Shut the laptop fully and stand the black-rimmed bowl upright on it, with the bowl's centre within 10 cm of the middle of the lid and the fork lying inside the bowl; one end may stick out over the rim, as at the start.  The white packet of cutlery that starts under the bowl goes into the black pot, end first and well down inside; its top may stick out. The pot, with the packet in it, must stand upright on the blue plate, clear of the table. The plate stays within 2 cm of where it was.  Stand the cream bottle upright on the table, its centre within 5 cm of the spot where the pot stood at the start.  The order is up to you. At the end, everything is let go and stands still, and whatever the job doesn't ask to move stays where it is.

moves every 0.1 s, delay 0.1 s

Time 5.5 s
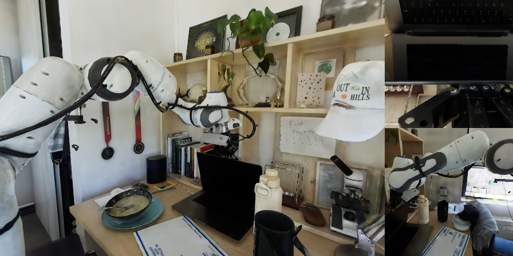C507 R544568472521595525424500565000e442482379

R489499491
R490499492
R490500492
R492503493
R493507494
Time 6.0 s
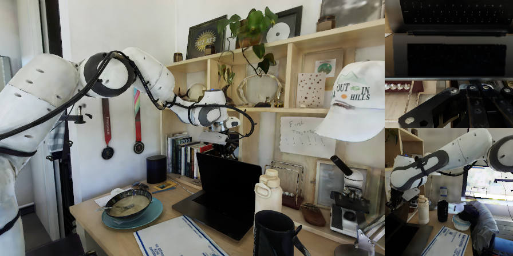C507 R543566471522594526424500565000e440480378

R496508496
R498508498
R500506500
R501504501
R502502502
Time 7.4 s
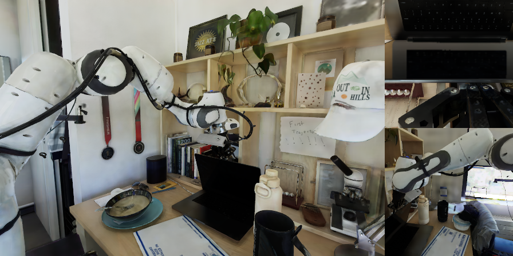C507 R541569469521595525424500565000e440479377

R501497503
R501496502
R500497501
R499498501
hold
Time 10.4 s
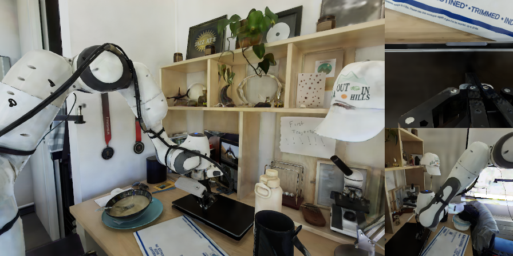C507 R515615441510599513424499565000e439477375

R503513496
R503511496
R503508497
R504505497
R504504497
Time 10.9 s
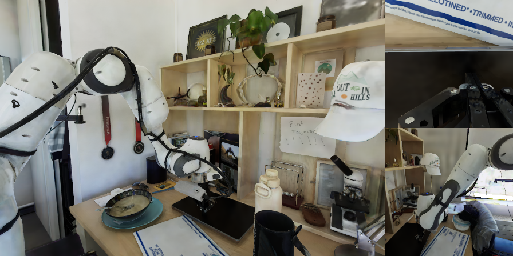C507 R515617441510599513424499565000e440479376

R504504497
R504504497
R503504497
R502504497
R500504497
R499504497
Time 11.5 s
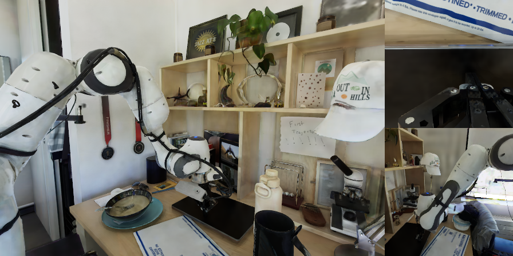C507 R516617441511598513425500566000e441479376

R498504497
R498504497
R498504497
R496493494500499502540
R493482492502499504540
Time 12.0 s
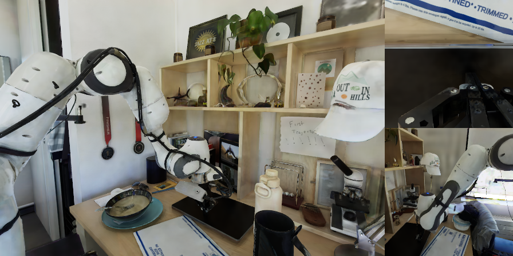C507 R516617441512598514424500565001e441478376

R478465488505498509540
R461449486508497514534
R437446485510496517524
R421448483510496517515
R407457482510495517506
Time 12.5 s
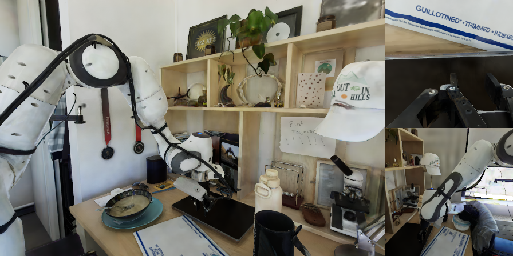C507 R509611437500598521424487563043e439473368

R401466481510495517500
R401471480510495516500
R405473480509496515500
R414473481509496513500
R422473483508496512500
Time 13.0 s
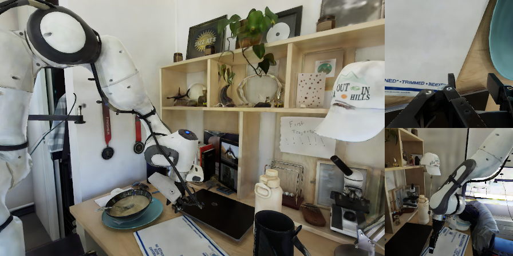C507 R478605432478592532426463556046e426463359

R435474486507497510500
R445476489507498508500
R458478493506498506500
R466480496505499505500
R477481499504499503500
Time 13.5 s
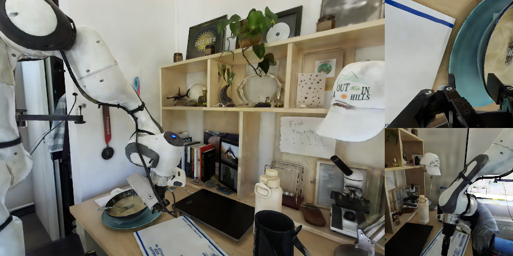C507 R458602427467587536429452551046e415458356

R485483501503500502500
R490484502503500501500
R491484503503500501500
R492484504503500501500
R492484504503500501500
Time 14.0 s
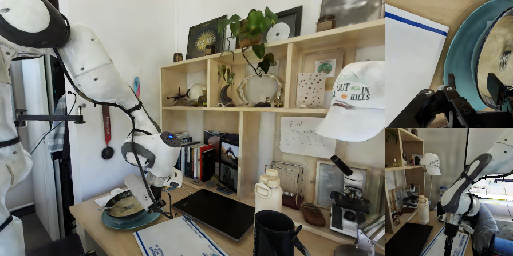C507 R455601426466586537430450551046e412457355

R494486503
R496490501
R498495499
hold
hold
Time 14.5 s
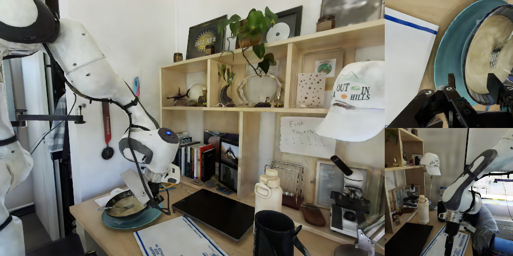C507 R453597427465585539430449549046e408456353

R501502501
R501502502
R501502502
R501502502
R501502502
R501502502
R501502502
R501502502
R501501502
R502500502
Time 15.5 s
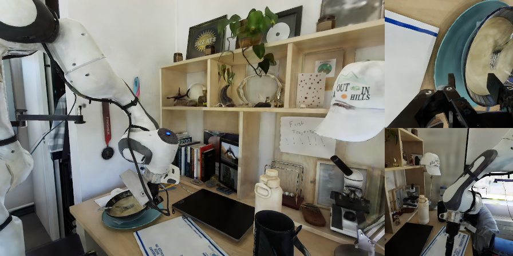C507 R453597426465585539430449549046e408456353

R502500502
R502500501
hold
hold
hold
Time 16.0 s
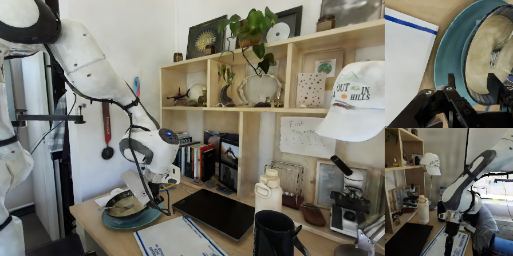C507 R453597427465585539430448549046e409457354

hold
R497508503
R493517507501500498500
R490526511
R487532514
R485534513
R486534513
R490528512
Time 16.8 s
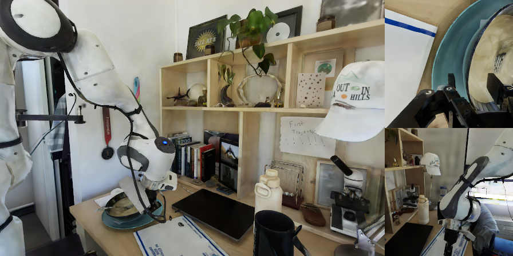C507 R449605430465585541430448548046e415459357

R494522511
R497514509
R500508506
R501504504
R501501503
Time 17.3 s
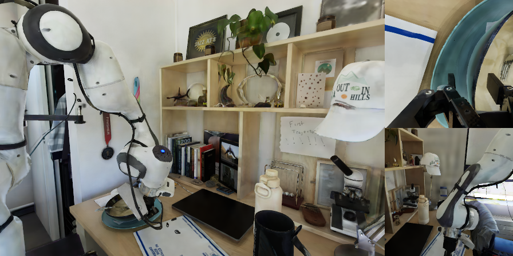C507 R447612433465584540430448548046e421461361

R500501502
hold
hold
hold
hold
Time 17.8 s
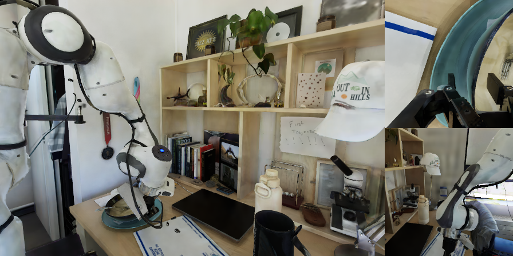C507 R447612434466585540429449549046e421461361

R500501498
R500501498
R500501498
R500500498
R500500498
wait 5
R499499500500500500460
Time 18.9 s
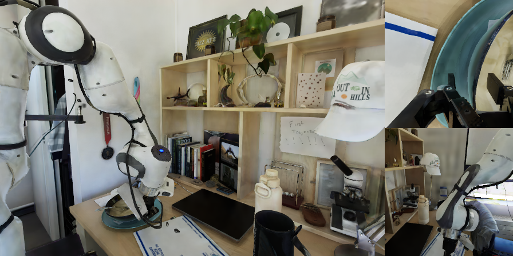C507 R447612434466585540429449549046e421461361

R499499500500500500460
R499499500500500500460
R500499500501500500467
R500499500501500500477
R500499500501500499486
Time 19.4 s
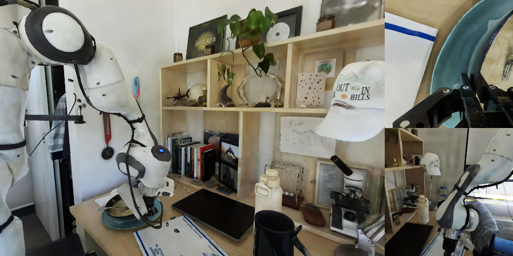C507 R447612434466585540429449549010e421461361

R500499499500499499493
R500500499500499499493
R500500499500499499493
hold
hold
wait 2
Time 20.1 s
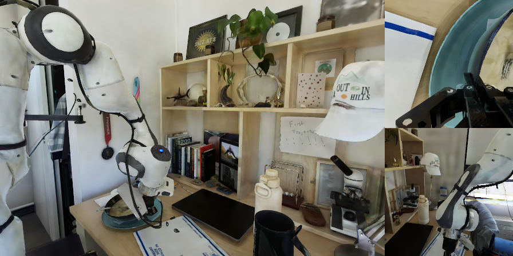C507 R447612434467585541429449549006e421461361

R500489498
R500477498
R509461498500503500494
R518446498499507501494
R541448500499517504494
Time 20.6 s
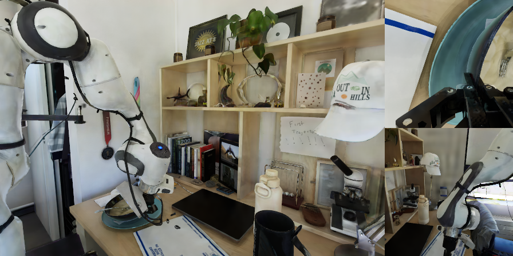C507 R448609433468586540428451549006e418460360

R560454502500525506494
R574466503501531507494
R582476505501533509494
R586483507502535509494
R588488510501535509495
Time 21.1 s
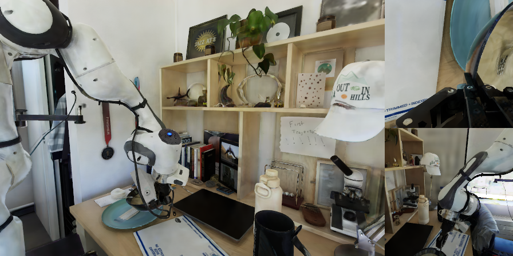C507 R470597431481586548447450568003e414458355

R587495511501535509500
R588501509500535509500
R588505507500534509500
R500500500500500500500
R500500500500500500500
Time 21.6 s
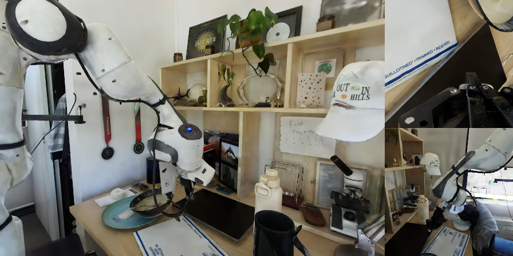C507 R499592432497585553479447582000e423461356

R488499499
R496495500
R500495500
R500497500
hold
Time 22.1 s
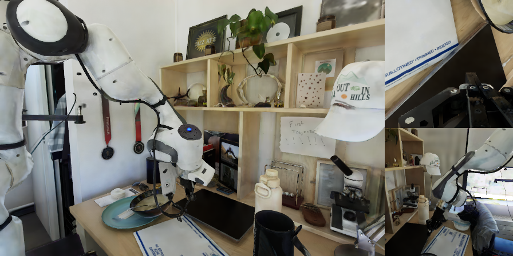C507 R497593432497585553476448582000e423461356

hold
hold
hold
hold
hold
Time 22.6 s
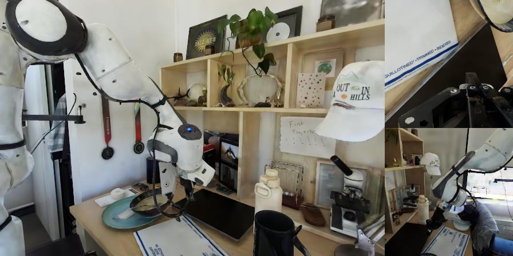C507 R497592432497585553478448582000e423461356

hold
hold
hold
R493499501499493499540
R486498502498487499540
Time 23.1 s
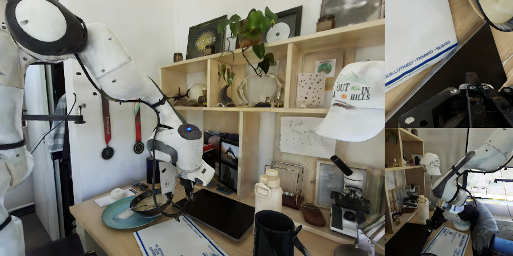C507 R497592432497585553478448582001e423461356

R473497503496475497540
R464496502494466495534
R460496502493462494525
R459496501493461494515
R464497501494465494506
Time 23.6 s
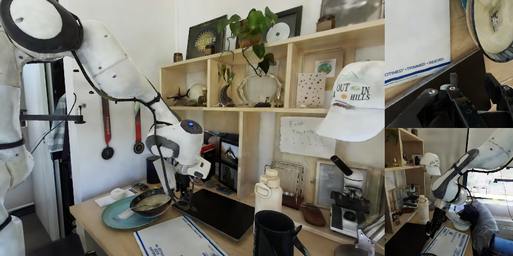C507 R487591434484587546453452574043e420460355

R469498500495469495500
R477499499496476496500
R483499498496481496500
R490500497497487497500
R495500497498491498500
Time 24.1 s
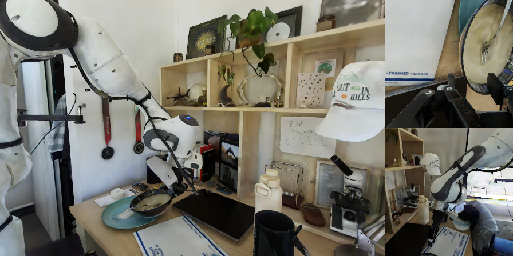C507 R477590435476590536431458559046e417459355

R497501497499494499500
R499501497499495499500
R499501497499495499500
R499501497499495499500
R500501498499496499500
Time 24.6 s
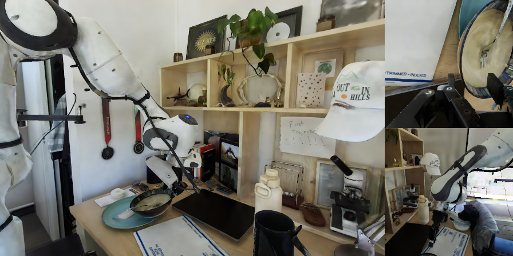C507 R476590434475591534428459556046e417459355

hold
hold
hold
hold
hold
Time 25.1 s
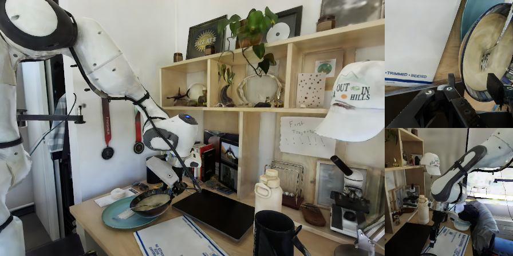C507 R476590434475591533426460554046e417459356

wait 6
R498511502
R496521505500500498500
R493532508
R492541511500499497500
R492544513
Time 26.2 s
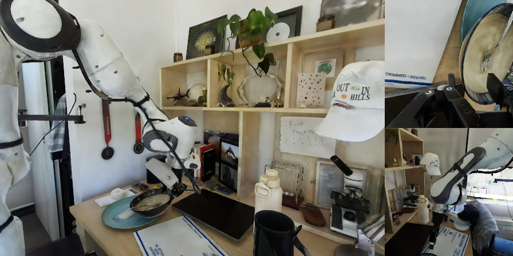C507 R475593435475591532425461554046e419459357

R492543515
R495536514
R497529512
R499518510502502499500
R502511509502502499500
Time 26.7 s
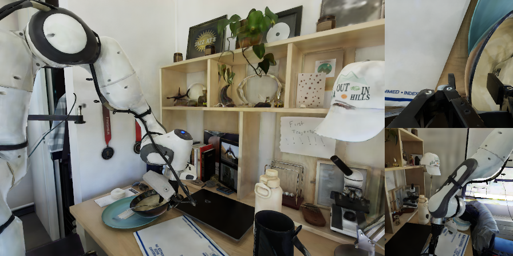C507 R472605437475592530424462553046e425463361

R503506508502502499500
R503504508502502498500
R503504507502502498500
R502504507502502499500
R501504505
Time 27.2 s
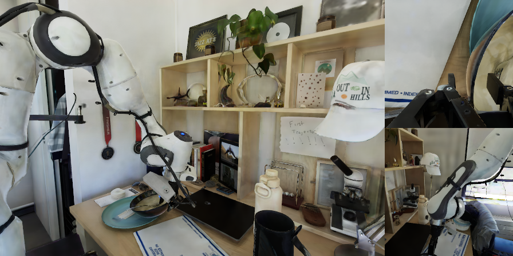C507 R472606438476592531424462553046e427464362

R500504503
R501503502
hold
hold
hold
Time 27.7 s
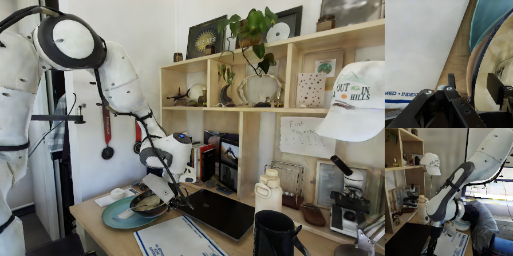C507 R472608439476592532425462554046e428465363

hold
hold
hold
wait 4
R500499499500500500460
R499499499500500500460
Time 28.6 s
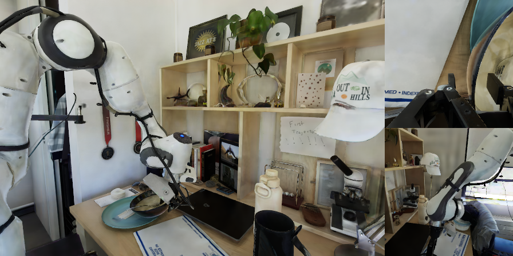C507 R473608439477592532425462554044e428465363

R499499499500500500460
R499499499500500500467
R499499499500500500477
R499499499500500500487
R499499499500500500494
